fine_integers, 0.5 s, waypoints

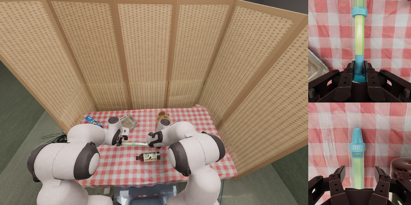R 459 -115 51, 0 11 -99, -100 0 0, 56. L 451 203 82, 1 2 -100, -100 -4 -1, 17. Camera -48 -47 1097, 69 -3 -72, -1 -100 3
45934,-11463,5120,-21700,21660,1188,5609,45142,20303,8152,-22483,21689,143,1710

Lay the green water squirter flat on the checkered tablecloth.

46827,-10536,3343,-21560,21373,1680,5590,45478,20296,7834,-22523,21644,156,0
